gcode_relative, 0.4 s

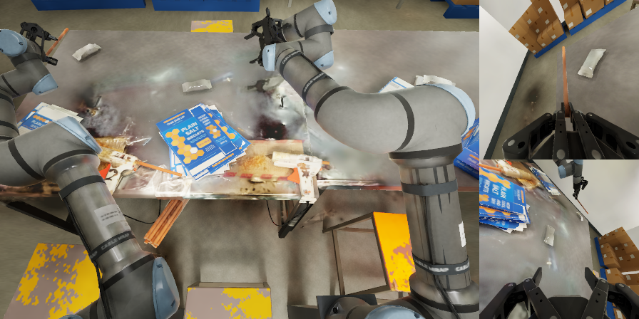R 899 -62 180, 28 74 -61, 77 21 61, 88. L 969 791 104, 66 38 -65, -4 -85 -53, 12. Camera 77 -4 744, 51 -2 -86, -2 -100 1

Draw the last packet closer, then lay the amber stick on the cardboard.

T2 G91 G1 X-0.2 Y0.8 Z-20.9 A0.0 B0.0 C-0.4 S0.3
